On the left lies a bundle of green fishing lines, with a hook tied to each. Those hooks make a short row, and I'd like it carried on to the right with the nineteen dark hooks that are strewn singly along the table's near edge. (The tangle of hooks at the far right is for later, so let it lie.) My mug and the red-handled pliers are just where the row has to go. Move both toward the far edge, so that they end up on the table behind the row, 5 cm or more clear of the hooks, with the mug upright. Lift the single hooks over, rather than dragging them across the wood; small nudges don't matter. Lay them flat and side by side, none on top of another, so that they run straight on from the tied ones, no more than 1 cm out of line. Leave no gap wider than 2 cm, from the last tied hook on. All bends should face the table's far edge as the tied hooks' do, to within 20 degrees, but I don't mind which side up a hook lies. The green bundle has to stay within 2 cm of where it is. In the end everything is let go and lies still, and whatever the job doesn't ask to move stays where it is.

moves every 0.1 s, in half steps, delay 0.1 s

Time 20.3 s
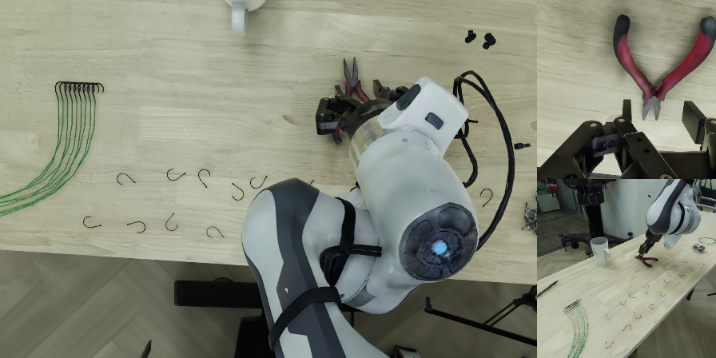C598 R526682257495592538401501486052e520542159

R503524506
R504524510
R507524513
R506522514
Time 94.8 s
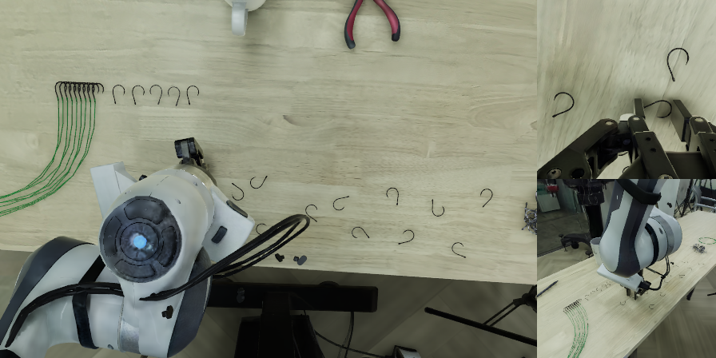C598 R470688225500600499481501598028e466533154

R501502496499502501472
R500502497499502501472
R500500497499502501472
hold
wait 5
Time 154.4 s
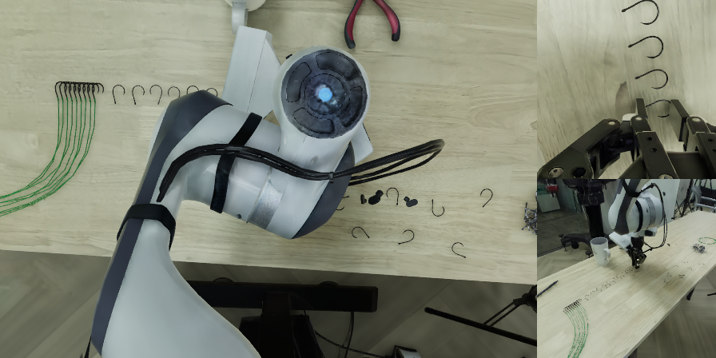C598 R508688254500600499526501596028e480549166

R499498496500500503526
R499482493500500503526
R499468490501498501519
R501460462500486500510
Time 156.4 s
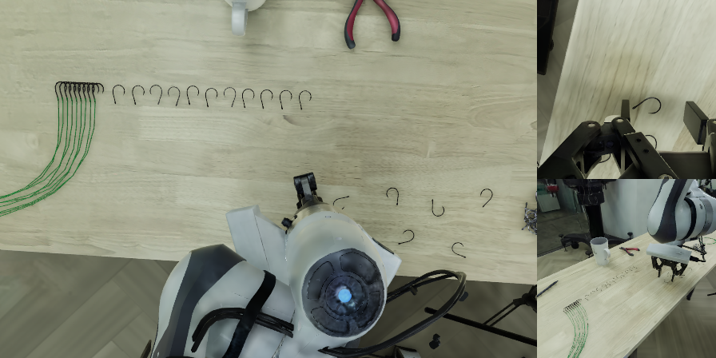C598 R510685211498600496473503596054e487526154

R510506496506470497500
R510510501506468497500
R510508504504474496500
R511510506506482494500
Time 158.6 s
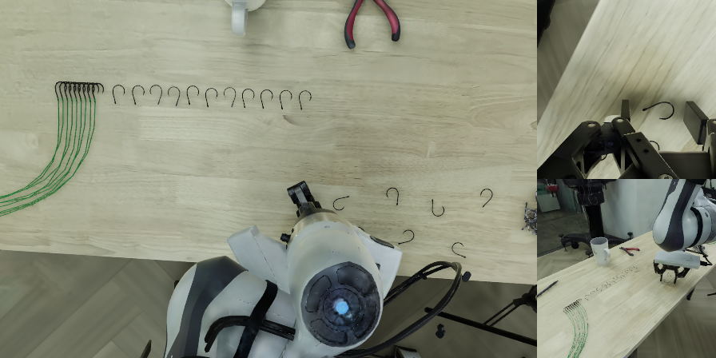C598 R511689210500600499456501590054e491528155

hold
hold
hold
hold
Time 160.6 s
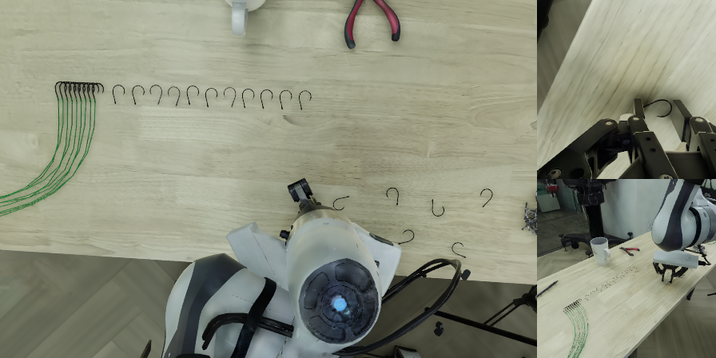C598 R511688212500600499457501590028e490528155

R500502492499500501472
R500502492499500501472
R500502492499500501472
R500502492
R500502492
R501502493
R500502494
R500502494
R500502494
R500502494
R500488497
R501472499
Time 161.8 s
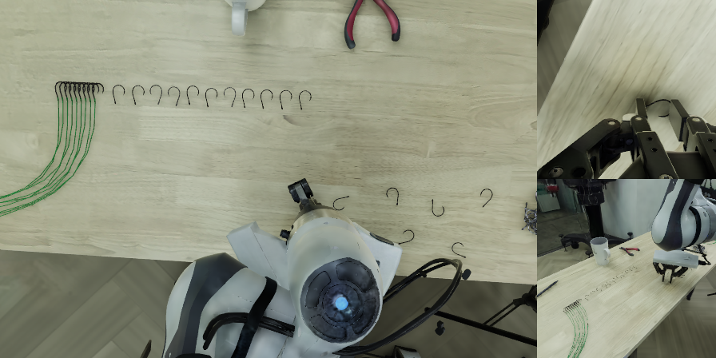C598 R512688211500600499457501590028e490528155

R501460527500512500490
R504450558501524499490
R503450568504522499490
R499456589506524497490
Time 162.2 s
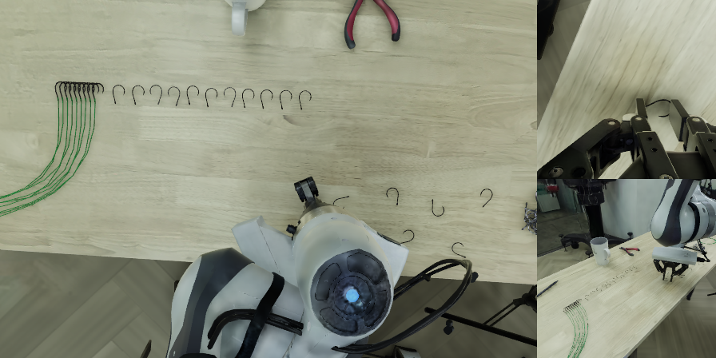C598 R513685214499600497464503593028e490527155

R500466599506526497490
R503474610504528496490
R506484619504528496490
R507494623504530496490
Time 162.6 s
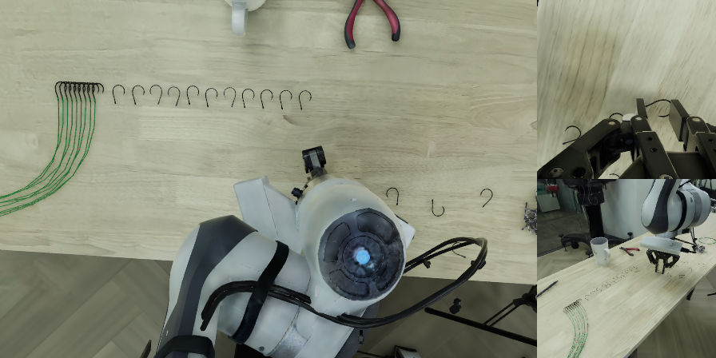C598 R513681226498600497478502597028e488529156

R507500620503528494490
R507504620503532494490
R504504615503532494490
R502504603504528496490
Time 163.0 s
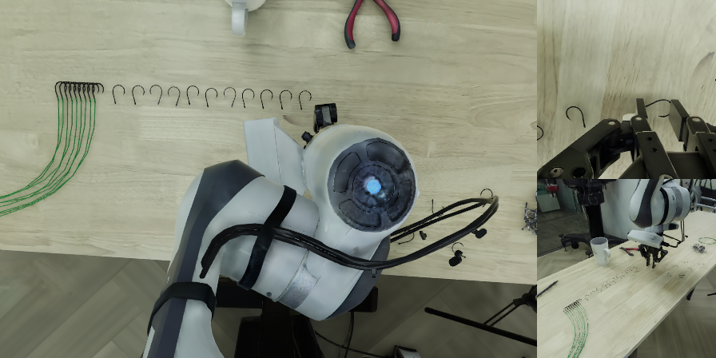C598 R515682239498600497494503600028e487535160

R500506591504528496490
R499508581504526496490
R496506572504526496490
R493504564506522497490
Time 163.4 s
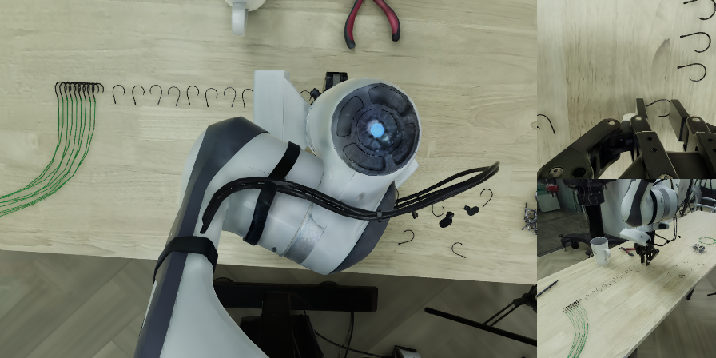C598 R516684247499600496507504600028e486542164

R490504552506522497490
R489506542507524499490
R489508534507526499490
R489504531506522497490
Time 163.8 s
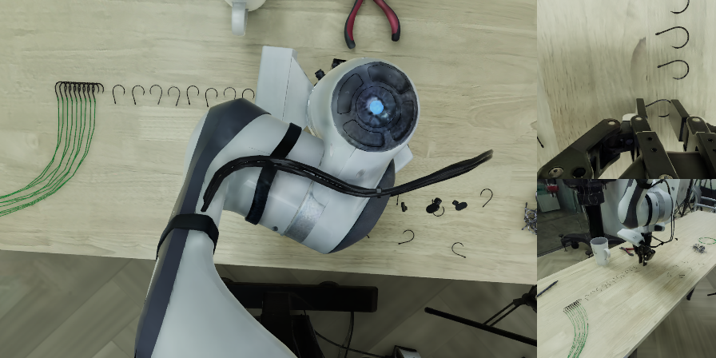C598 R517686250498600496519504598028e486546166

R489500531506514497490
R487498533507508499490
R486496531507504499490
R487494530507502499490
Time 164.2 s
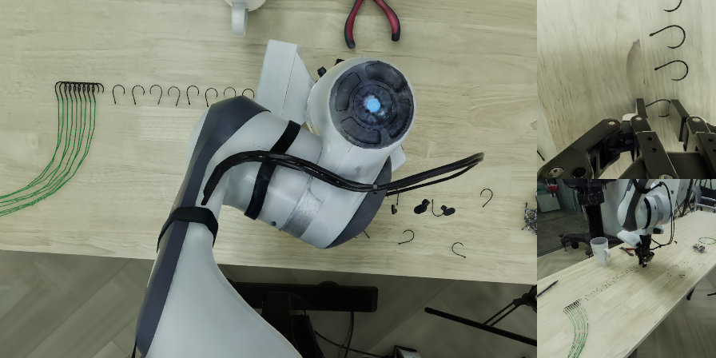C598 R517688250499600496524504597028e485548166

R489494528507502499490
R489494528507502499490
R489494528507502499490
R489496528507502499490
R489496528507502499490
R492496525
R494496520
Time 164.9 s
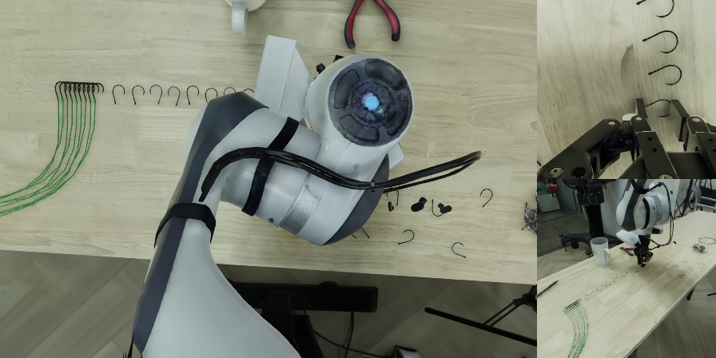C598 R515688252498600498525503597028e484548167

R499496513
R503498506
R504498501
R504498499
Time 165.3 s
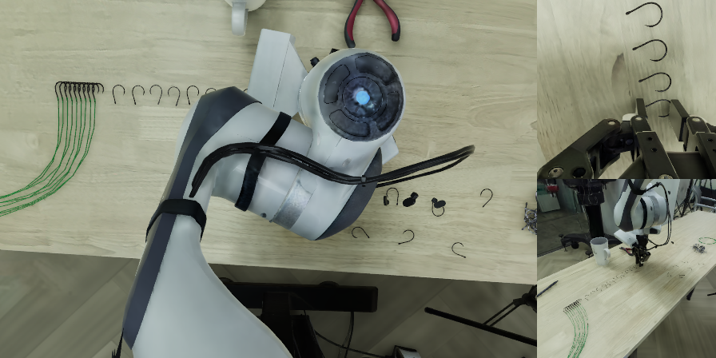C598 R515688254499600499525501597028e483549167

R501500499
hold
hold
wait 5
R499498496499500501526
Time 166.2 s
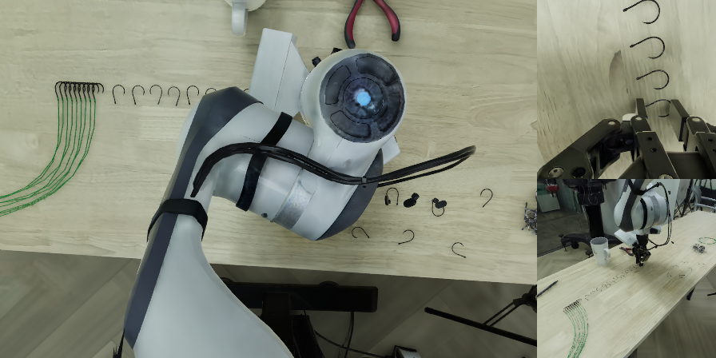C598 R515688254500600499525501597028e483549167

R499498496499500501526
R499488496499500501526
R499476496499500501519
R504466479499484501510
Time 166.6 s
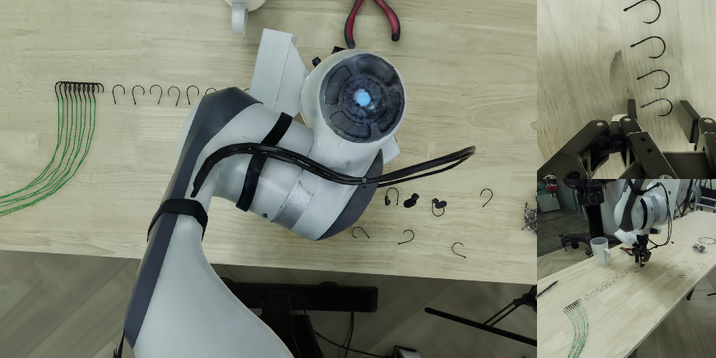C598 R515688254500600499525501597053e483548166

R510456459499468501500
R518458431499456501500
R525462409499450499500
R518468419499460501500
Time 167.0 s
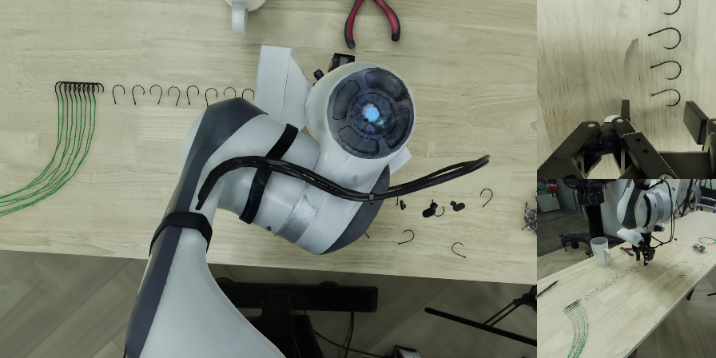C598 R518685248500600500510500600054e484544165

R514474412499460501500
R514476409499456501500
R513478419499460501500
R515480414499458501500
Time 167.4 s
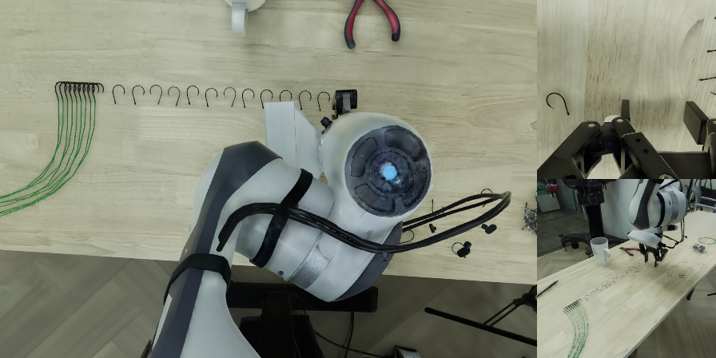C598 R521684237501600499492501600054e487537161

R517480409500456503500
R514480421500460503500
R517478415500458503500
R520478412500454503500
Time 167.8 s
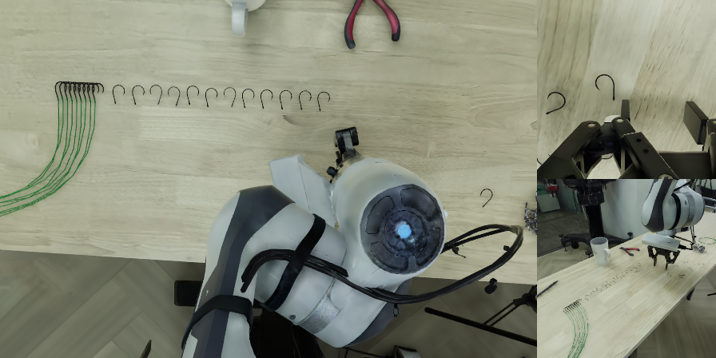C598 R524684225501600498474502597054e491531158

R515478428501462501500
R515480425501458501500
R514482426501454501500
R510484442500462503500
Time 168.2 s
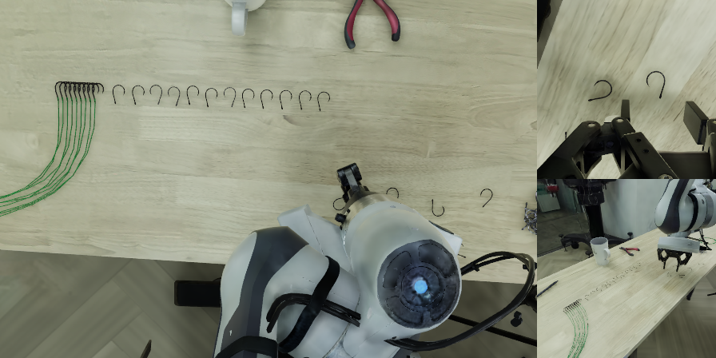C598 R527684214501600499456502590054e495527155

R511488446500460503500
R513490453501458501500
R511490460501462501500
R508496466501460501500
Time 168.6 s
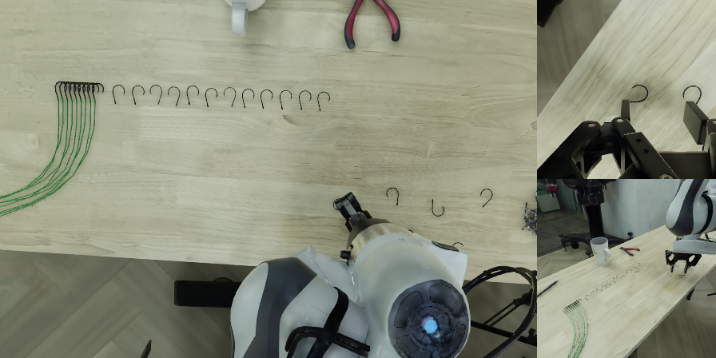C598 R529684206500600498441502581054e500525153

R506500475501460501500
R504504482501462501500
R503500489500472500500
R504502496501468499500
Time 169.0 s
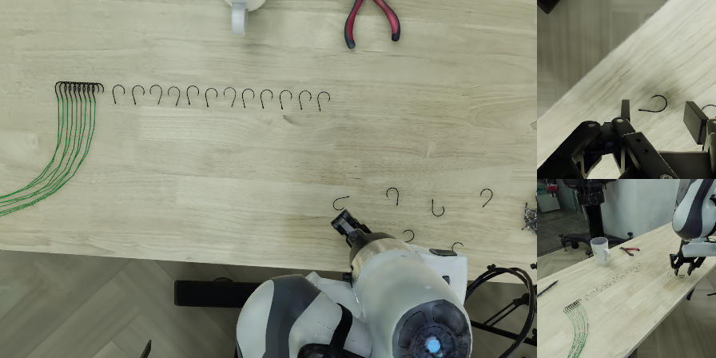C598 R530686202500600498429501570054e503524152

R503506500501462499500
R503508503500464500500
R504510501500458500500
R507510501500450500500
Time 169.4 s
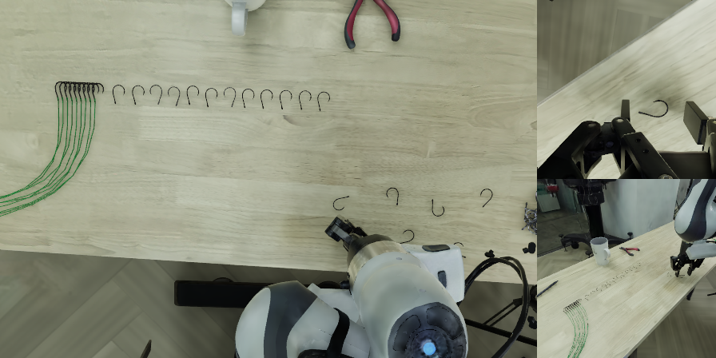C598 R529687202500600498419501558054e504525152

R507510504500460500500
R508510503500474500500
R507508504503486500500
R506508506503490500500
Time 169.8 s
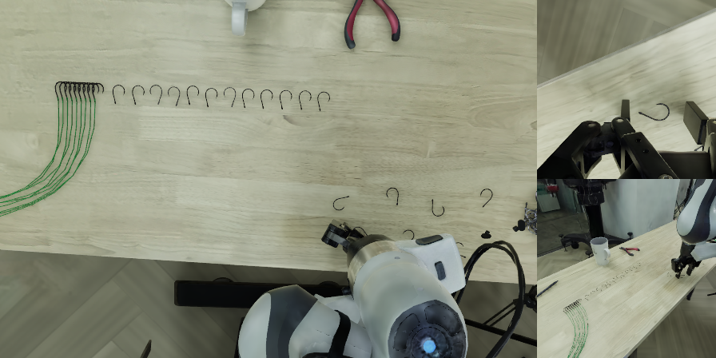C598 R529688202500600498411501546054e506525152

R506506506500492500500
R507506504500494500500
R507504504500494500500
R507504504500494500500
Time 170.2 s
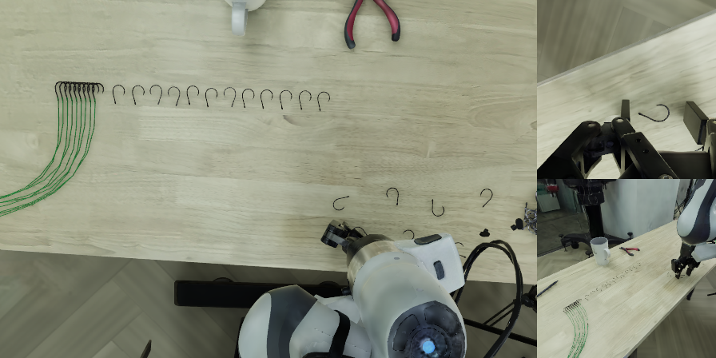C598 R529688202500600499411501545054e507525152

R507504504
R506502506
R504502507
R501502507
